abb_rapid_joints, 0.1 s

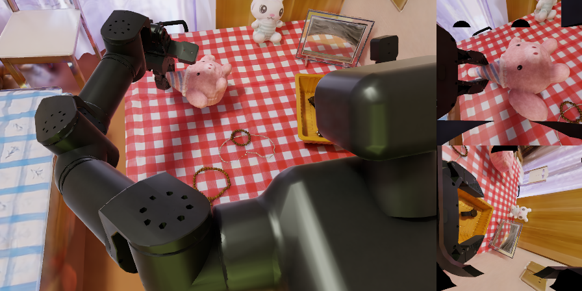R joints 3 -14 -10 -147 -32 82 -11, 484 -243 151, 82 10 -56, 14 -99 2, 108. L joints -67 37 -64 -66 -27 -1 -69, 636 225 76, 35 -10 -93, -83 43 -36, 38. Camera -88 208 807, 53 -10 -84, -19 -98 1
T_ROB_R: MoveAbsJ [3.1,-14.1,-10.4,-146.8,-32.2,82.2,-10.5], vmax, fine, tool0;
T_ROB_R: g_MoveTo 107.8;
T_ROB_L: MoveAbsJ [-67.4,36.7,-63.8,-65.6,-26.9,-1.0,-69.4], vmax, fine, tool0;
T_ROB_L: g_MoveTo 38.4;

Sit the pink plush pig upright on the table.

T_ROB_L: MoveAbsJ [-68.3,38.7,-65.9,-73.3,-34.6,-2.5,-65.4], vmax, fine, tool0;
T_ROB_L: g_MoveTo 4.7;
